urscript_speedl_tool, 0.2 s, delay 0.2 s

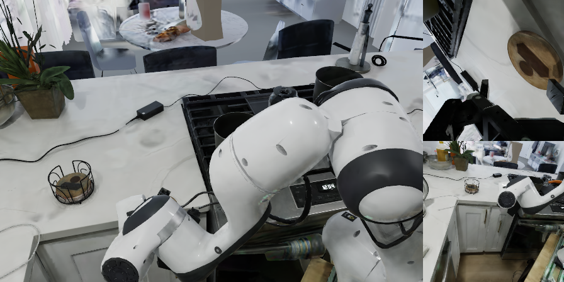R -144 701 608, 4 48 87, -47 78 -41, 66. Camera 767, 0 62 79, 100 -1 0

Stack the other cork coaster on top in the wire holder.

speedl(in_tool([0.028, 0.050, -0.021, 0.42, -0.27, -0.48]), a=5)
rq_move(57)
